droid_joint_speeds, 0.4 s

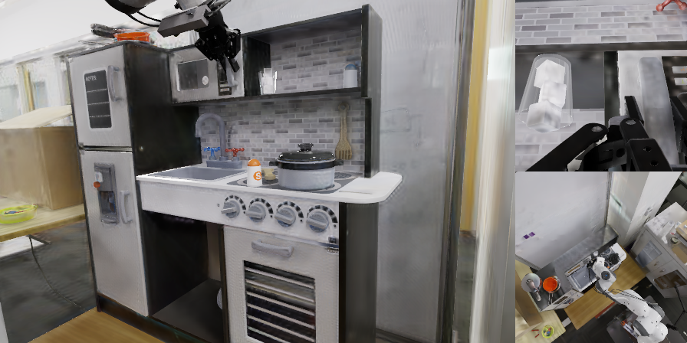R joints -5 19 9 -102 -14 160 14, 786 59 284, 65 0 -76, 0 100 0, 25. Camera 114 -472 145, 81 56 -16, 56 -83 -4

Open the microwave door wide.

[0.13, -0.10, -0.13, -0.11, -0.18, -0.01, 0.31, 1.00]
